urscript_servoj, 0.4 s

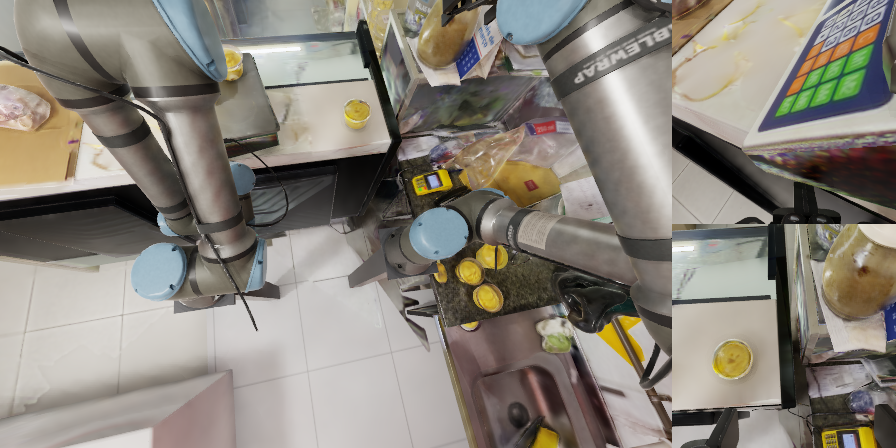R joints -72 -55 -110 -79 83 15, 377 -365 420, 48 -1 -88, 0 -100 0, 87. L joints -92 -130 -160 56 128 -13, 346 326 14, 51 59 -62, 50 -79 -35, 0. Camera -113 -3 746, 29 -12 -95, -15 -99 7
servoj([-1.2614, -0.9624, -1.9219, -1.3753, 1.4432, 0.2693]) # right
rq_move(0) # right
servoj([-1.6005, -2.2640, -2.7971, 0.9747, 2.2384, -0.2248]) # left
rq_move(255) # left

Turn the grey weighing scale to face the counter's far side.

servoj([-1.5772, -2.2704, -2.7996, 1.0034, 2.2195, -0.1921]) # left
